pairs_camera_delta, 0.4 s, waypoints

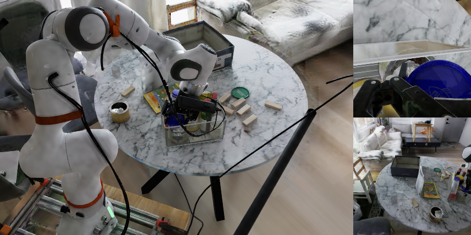R -8 28 1299, -34 78 53, -92 -17 -34, 76. Camera 1058, -1 -70 -71

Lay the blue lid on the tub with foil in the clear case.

position x=+8 y=+14 z=+14 rotation rx=+0.4 ry=+1.2 rz=-1.2 grip=-16
